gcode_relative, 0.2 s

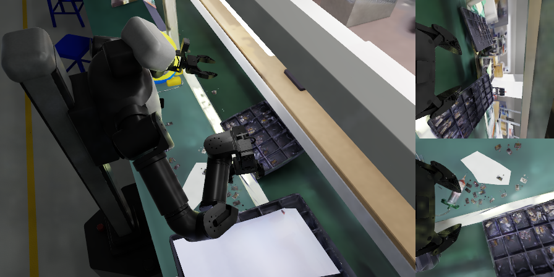R 350 -264 137, 12 4 -99, 96 -24 11, 92. L 485 329 226, 92 -28 -26, -29 -96 -2, 92. Camera -16 -780 1175, 23 58 -78, 93 -37 0

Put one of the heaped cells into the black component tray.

T1 G91 G1 X-8.2 Y5.5 Z-6.5 A-1.4 B4.6 C9.1 S92.4
